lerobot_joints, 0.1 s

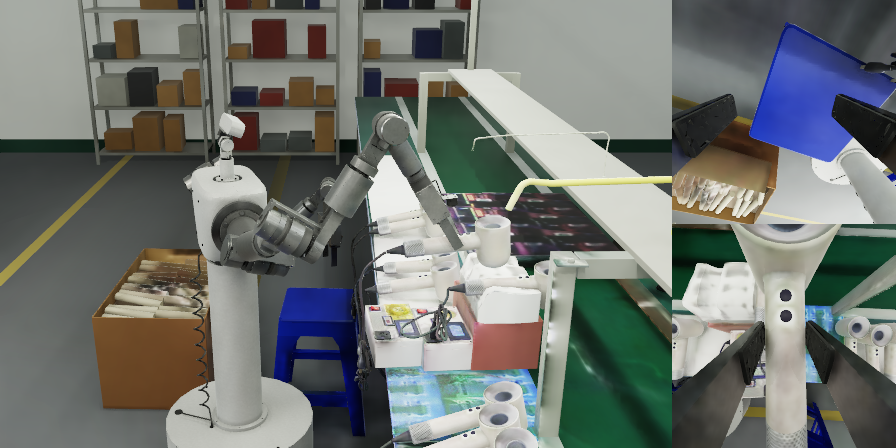R joints 71 26 -16 -63 87 115 7, 374 -777 344, 50 -15 -85, -27 -96 1, 38. L joints -118 -87 105 -109 -12 135 -21, 477 431 -194, 2 1 -100, 1 -100 -1, 94. Torso joints 0. Base. Camera -386 -2150 947, 31 89 -34, 95 -33 0
{"right_j1.pos": 70.8, "right_j2.pos": 26.3, "right_j3.pos": -16.1, "right_j4.pos": -62.9, "right_j5.pos": 86.6, "right_j6.pos": 115.4, "right_j7.pos": 7.3, "right_grip.pos": 40, "left_j1.pos": -118.3, "left_j2.pos": -87.4, "left_j3.pos": 104.9, "left_j4.pos": -109.1, "left_j5.pos": -11.6, "left_j6.pos": 134.8, "left_j7.pos": -21.1, "left_grip.pos": 100, "t1.pos": 0.1, "forward.pos": 0.0, "left.pos": 0.0, "turn_left.pos": 0.0}

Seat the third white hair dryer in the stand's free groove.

{"right_j1.pos": 70.2, "right_j2.pos": 27.0, "right_j3.pos": -16.0, "right_j4.pos": -62.7, "right_j5.pos": 86.8, "right_j6.pos": 115.5, "right_j7.pos": 7.8, "right_grip.pos": 0, "left_j1.pos": -118.3, "left_j2.pos": -87.4, "left_j3.pos": 104.9, "left_j4.pos": -109.1, "left_j5.pos": -11.6, "left_j6.pos": 134.8, "left_j7.pos": -21.1, "left_grip.pos": 100, "t1.pos": 0.1, "forward.pos": 0.0, "left.pos": 0.0, "turn_left.pos": 0.0}
